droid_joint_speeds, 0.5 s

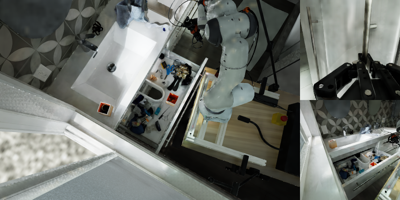R joints -60 39 -5 -114 96 142 -48, 349 -543 -117, 69 -12 -71, 70 -12 70, 11. Camera 303 345 1194, 7 -20 -98, -94 -33 0

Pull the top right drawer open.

[-0.10, -0.09, -0.06, -0.17, -0.03, -0.10, -0.12, 1.00]
